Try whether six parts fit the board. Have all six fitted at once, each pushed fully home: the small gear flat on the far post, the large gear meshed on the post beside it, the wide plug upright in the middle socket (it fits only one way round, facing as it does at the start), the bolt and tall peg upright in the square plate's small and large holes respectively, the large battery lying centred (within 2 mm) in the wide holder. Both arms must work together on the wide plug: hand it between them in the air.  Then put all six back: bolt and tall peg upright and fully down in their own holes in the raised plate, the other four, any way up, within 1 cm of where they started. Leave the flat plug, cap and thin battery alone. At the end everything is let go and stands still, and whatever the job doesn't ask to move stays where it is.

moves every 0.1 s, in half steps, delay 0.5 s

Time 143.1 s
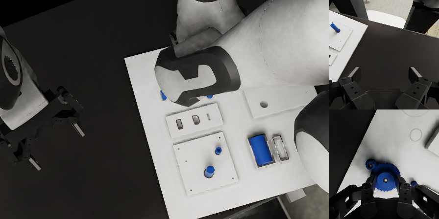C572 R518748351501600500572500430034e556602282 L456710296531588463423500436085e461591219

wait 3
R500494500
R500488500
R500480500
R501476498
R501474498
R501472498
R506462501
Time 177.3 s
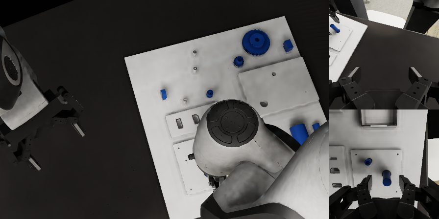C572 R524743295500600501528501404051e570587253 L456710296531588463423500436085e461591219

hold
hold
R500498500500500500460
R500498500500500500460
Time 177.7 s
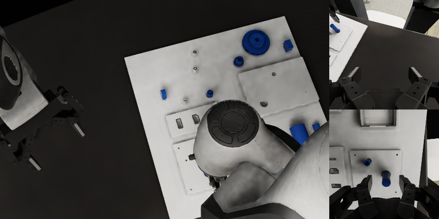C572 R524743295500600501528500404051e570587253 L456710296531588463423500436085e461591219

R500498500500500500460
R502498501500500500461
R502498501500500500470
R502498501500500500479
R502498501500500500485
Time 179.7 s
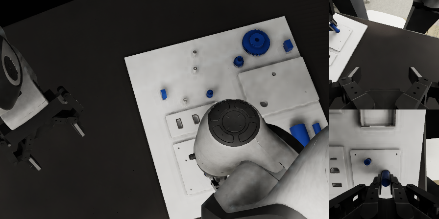C572 R524741295500600500527500404015e573586251 L456710296531588463423500436085e461591219

R562480566
R565492569499498502490
R566498575
R566500579500496500490
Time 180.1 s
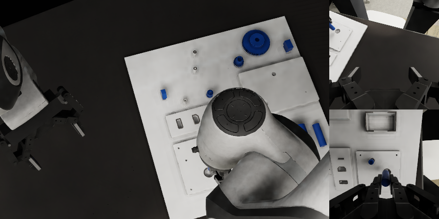C572 R526734298500600500527500404015e581585247 L456710296531588463423500436085e461591219

R563500585
R564502587500496500490
R562506586
R557510579
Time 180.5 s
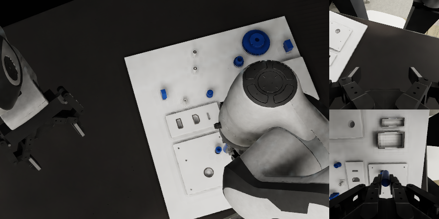C572 R535731307497600500526501403015e587585246 L456710296531588463423500436085e461591219

R549512570
R538512560
R531512551497500496490
R523510538
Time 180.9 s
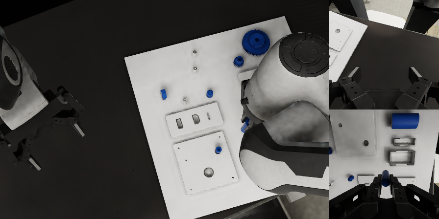C572 R545730318494600501527503404015e588585247 L456710296531588463423500436085e461591219

R519514533
R516518529
R514520528
R516522529
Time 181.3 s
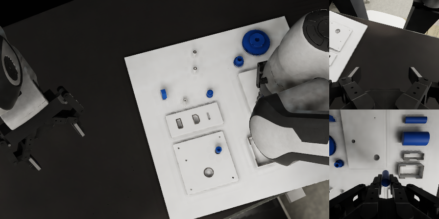C572 R551730325494600501527503404015e587586250 L456710296531588463423500436085e461591219

R515522531
R514522533
R511520531
R506516526
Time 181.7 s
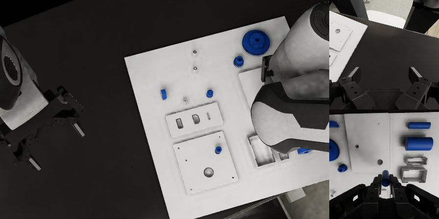C572 R553731327494600501527502404015e586586252 L456710296531588463423500436085e461591219

R503514524
R501512523
R499510522
R499510522
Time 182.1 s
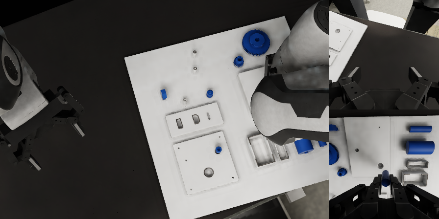C572 R555733329494600499527501404015e584586254 L456710296531588463423500436085e461591219

R499510518
R500510513
R501506507
hold
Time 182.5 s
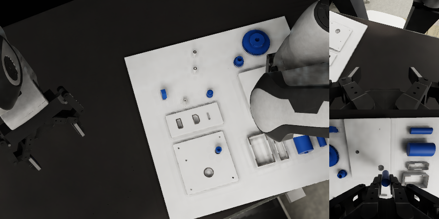C572 R555733329494600499527501404015e582586256 L456710296531588463423500436085e461591219

hold
R499496497
R499496497
R499496497
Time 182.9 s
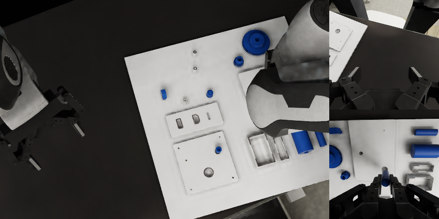C572 R555734331496600500527501404015e580587257 L456710296531588463423500436085e461591219

R499496497
R497496496
R497496496
R497496496
R497496496
R500498496
R500498496
R501500494
R501502494
R501502494
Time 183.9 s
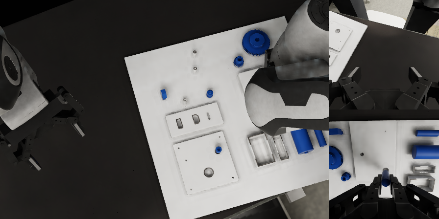C572 R555734332496600500527501404015e579587258 L456710296531588463423500436085e461591219

R502502496
R501500498
hold
hold
hold
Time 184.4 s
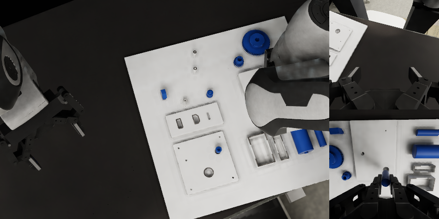C572 R555734332496600500527502404015e580587258 L456710296531588463423500436085e461591219

R500506500498500499490
R499512502496500495490
R499516502494498494490
R499518502494498494490
R498518504495498493490
R496516507495498493490
R495514509495500493490
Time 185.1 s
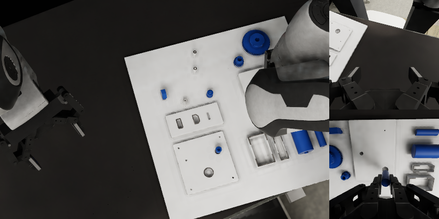C572 R555734332495600500527501404015e580587258 L456710296531588463423500436085e461591219

R494514511495500493490
R494512511495500493490
R493512512497500494490
R493512512497500494490
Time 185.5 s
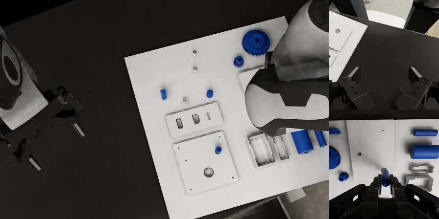C572 R555735331496600499527500404015e579587258 L456710296531588463423500436085e461591219

R494512511497500494490
R494514511495500493490
R493514512495500493490
R494512511497502494490
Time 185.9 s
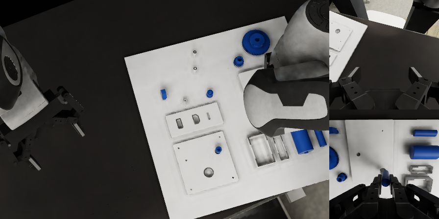C572 R555736331497600498528499404015e578587259 L456710296531588463423500436085e461591219

R494512511496502495490
R496510507496502495490
R496510507496502495490
R496510507
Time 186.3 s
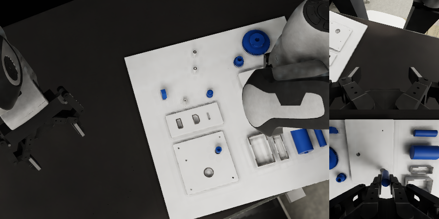C572 R555737331498600497528498404015e577587260 L456710296531588463423500436085e461591219

R496510507
R496510507
R496510507
R496508507496500495490
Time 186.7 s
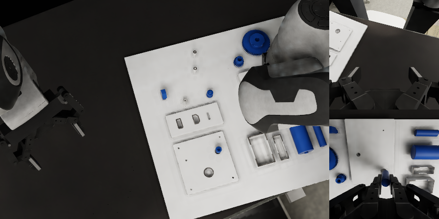C572 R555737331499600497528497404015e576588261 L456710296531588463423500436085e461591219

R496508507496498495490
R496508507497498494490
R496510507498498495490
R496510507
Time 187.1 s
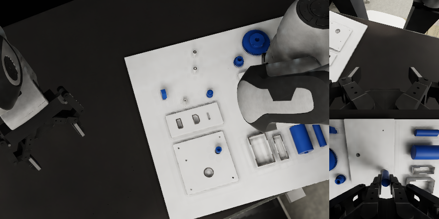C572 R555738331499600496527496404015e575588262 L456710296531588463423500436085e461591219

R498510504497500496490
R500508504
R501506503
R499504502497502496490
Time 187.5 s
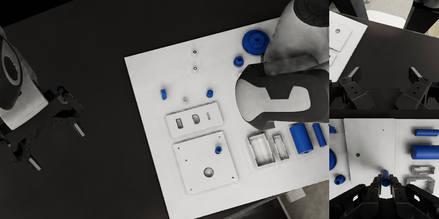C572 R555738332500600495528495404015e574588262 L456710296531588463423500436085e461591219

R499504502
R499504502
R499504502
R499504502
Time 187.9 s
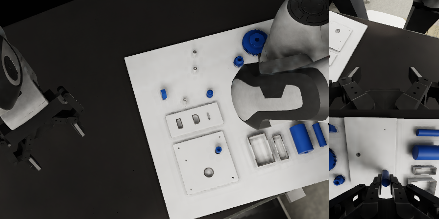C572 R554740332502600495528494404015e572589264 L456710296531588463423500436085e461591219

R499506502
R499504502
R499504502
R499504502502502501490
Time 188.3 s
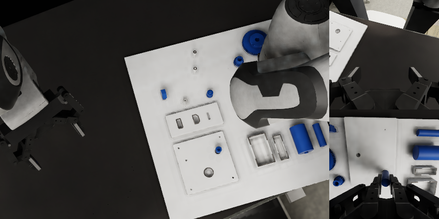C572 R554740332502600494528493404015e571589264 L456710296531588463423500436085e461591219

R499506502
R499506502505502503490
R501508503506500501490
R502510501508498502490
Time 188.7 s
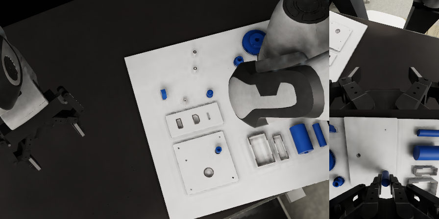C572 R554741332503600494528493404015e570589265 L456710296531588463423500436085e461591219

R502512496510498503490
R502514496513498505490
R503514495513498505490
R502512496511498504490
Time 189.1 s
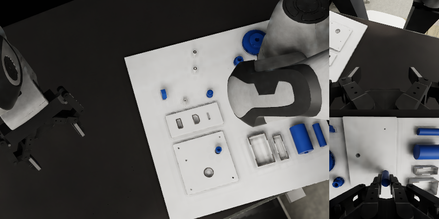C572 R554741332503600493527493404015e570590265 L456710296531588463423500436085e461591219

R502512496510498503490
R501508498508498502490
R501508498508498502490
R501508498506496501490
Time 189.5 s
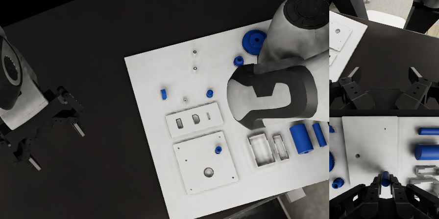C572 R554743332502600496527496404015e569590266 L456710296531588463423500436085e461591219

R501508498506496501490
R501508498507496499490
R501508498507498499490
R501508498507498499490
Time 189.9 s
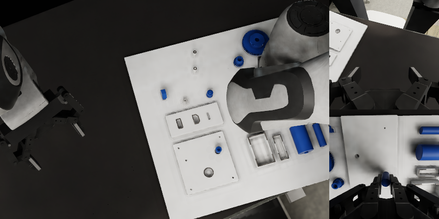C572 R554743332501600497526497404015e569590266 L456710296531588463423500436085e461591219

R501508498507498499490
R501504498507498499490
R500498500507498499490
R500498500507498499525
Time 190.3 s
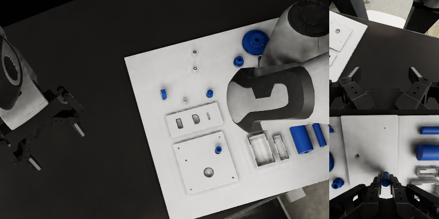C572 R554743332500600498526498404015e569590266 L456710296531588463423500436085e461591219

R500498500507498499525
R500498500507498499524
R501500498507498499516
R502500496504498500508
R503500495
R503498495
R503498499
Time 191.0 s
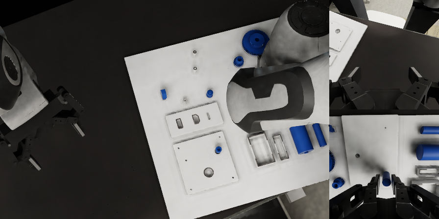C572 R554743332500600498527498404027e569590266 L456710296531588463423500436085e461591219

R503496499
R502496501
R500496500
R502496501
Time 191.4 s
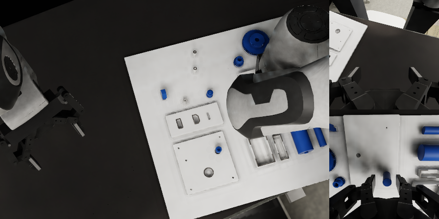C572 R554744332501600501528500404039e568590266 L456710296531588463423500436085e461591219

R503486499
R503476499
R497456494
R492438486
R471444461496502503508
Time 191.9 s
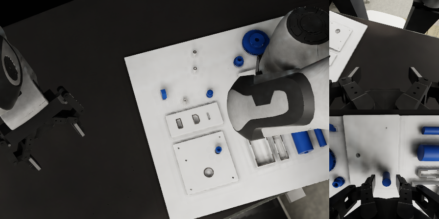C572 R554743332501600501528501404039e569590266 L456710296531588463423500436085e461591219

R450456441496502503508
R443472428495502502506
R435486419
R433494418
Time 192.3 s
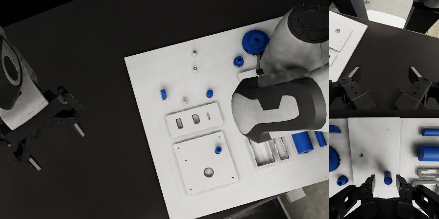C572 R554740333501600502528502404039e572589263 L456710296531588463423500436085e461591219

R432498420
R432500420
R433500422
R439500428
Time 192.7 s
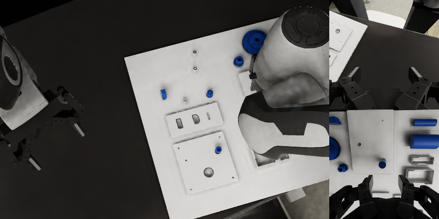C572 R547734326500600503527502404047e580586256 L456710296531588463423500436085e461591219

R452518442
R465534456
R478536474
R485544485
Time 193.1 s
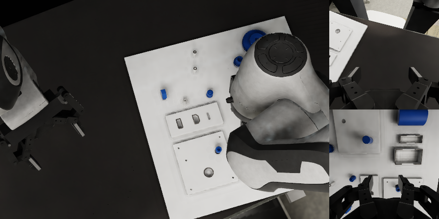C572 R538734316500600502527502404047e581586252 L456710296531588463423500436085e461591219

R490548493
R490544497
R492542498
R493540501
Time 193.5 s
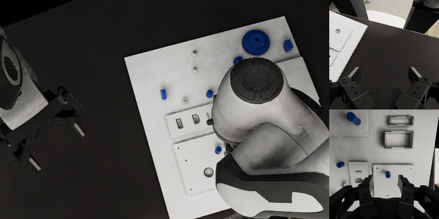C572 R530735307500600502529502404047e579586251 L456710296531588463423500436085e461591219

R494536503
R494534503
R493534505
R493534505
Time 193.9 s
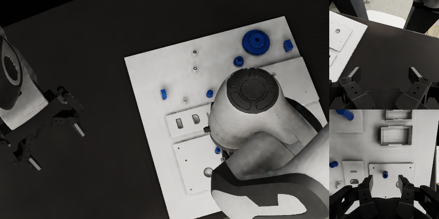C572 R530740306500600501527501404047e575586254 L456710296531588463423500436085e461591219

R492530507
R492524507
R493518510
R490514510
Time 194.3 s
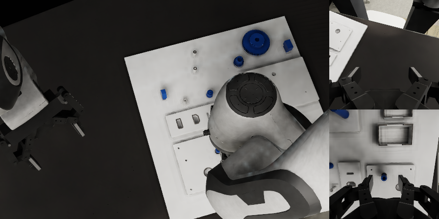C572 R530743305499600501526501404047e570587256 L456710296531588463423500436085e461591219

R490512510
R490514510
R493512508
R494512506
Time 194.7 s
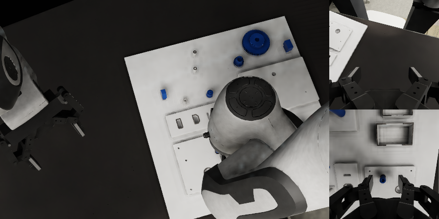C572 R530745305500600501527501404047e568588257 L456710296531588463423500436085e461591219

R498508504
hold
hold
R501496498
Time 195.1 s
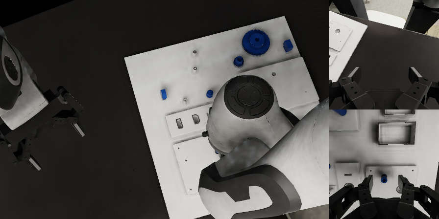C572 R529746306500600501527501404047e566588258 L456710296531588463423500436085e461591219

R501496498
R501496498
R501496498
R501496498
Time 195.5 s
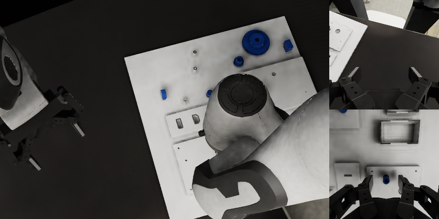C572 R529747306501600500527500404047e564589259 L456710296531588463423500436085e461591219

R501496498
R502496496
R502496496
R502496496
R502496496
R502496496
R502498496
R502498496
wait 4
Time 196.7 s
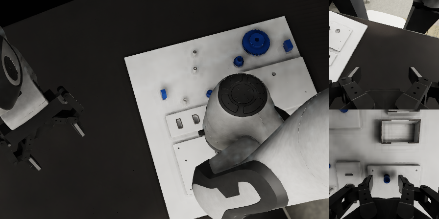C572 R529746306501600501527500404047e564589259 L456710296531588463423500436085e461591219

hold
R502502501500500500460
R502502501500500500460
R502502501500500500460
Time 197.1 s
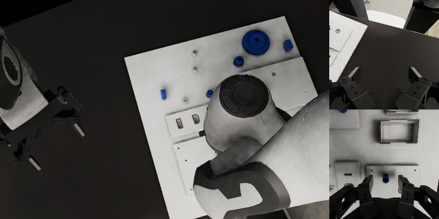C572 R529746306500600500527500404047e564589259 L456710296531588463423500436085e461591219

R502502501500500500464
R502500501500500500473
R502500501500500500482
R502502501500500500489
R502502501500500500488
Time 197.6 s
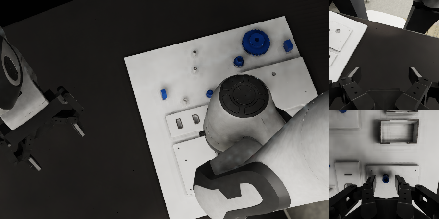C572 R529746306500600500527500404027e564589259 L456710296531588463423500436085e461591219

R502502501500500500488
hold
hold
hold
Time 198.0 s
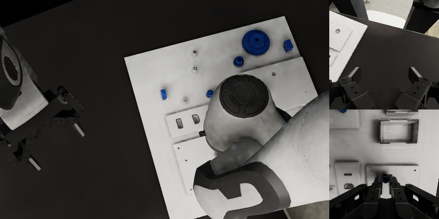C572 R529746306500600500527500404011e565589259 L456710296531588463423500436085e461591219

hold
R502494501
R502488501
R502482501
R502476501
R503454504
R504434505
R509408512
R515390518
R532408538
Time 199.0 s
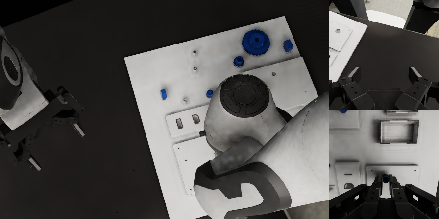C572 R529746306500600501528501404011e566588258 L456710296531588463423500436085e461591219

R545432556501502503490
R554458568
R561480576
R562490582499498497490
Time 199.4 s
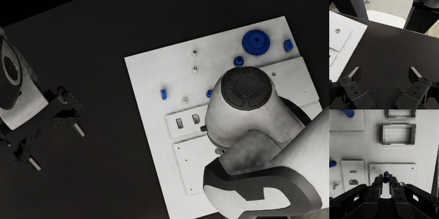C572 R530737307501600500529500404011e575586254 L456710296531588463423500436085e461591219

R563494585
R544498565498498495490
R542500564496498495490
R542502569496498495490
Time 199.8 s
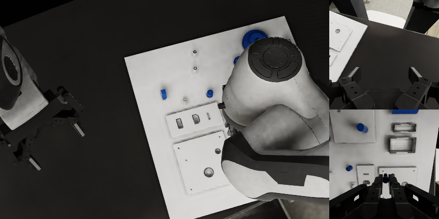C572 R536729315497600500526501404011e585585249 L456710296531588463423500436085e461591219

R550502580
R540502565
R544504570496500495490
R545504572
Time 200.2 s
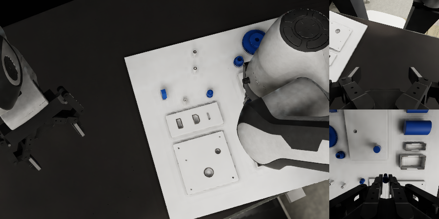C572 R544728325496600501527502404011e586586251 L456710296531588463423500436085e461591219

R549502577495500497490
R542502566496500495490
R533512557496498495490
R524522547496498495490
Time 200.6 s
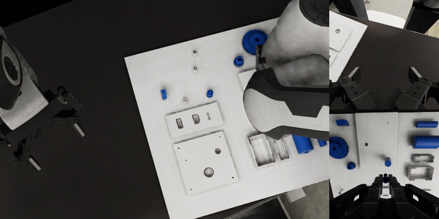C572 R551728334495600501527503404011e584586255 L456710296531588463423500436085e461591219

R521528541495498497490
R518526537496498495490
R512526532496498495490
R506524526497498494490
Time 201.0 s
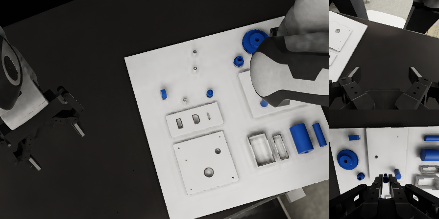C572 R558728342494600501527503404011e580587259 L456710296531588463423500436085e461591219

R502524522
R498522520
R497522519
R497522521
